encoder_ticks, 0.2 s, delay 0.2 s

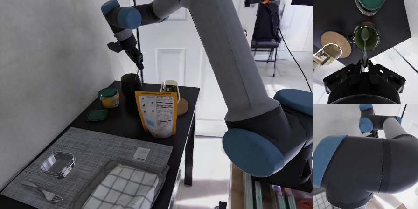R joints -217 -55 80 -111 -110 -90, 581 -369 152, -24 -24 -94, 80 -59 -6, 13. Camera 173 506 536, 30 -79 -54, -94 -32 -6
-416,1421,2954,781,795,1021,13

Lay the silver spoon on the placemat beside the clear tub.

-422,1398,2930,822,795,1014,0
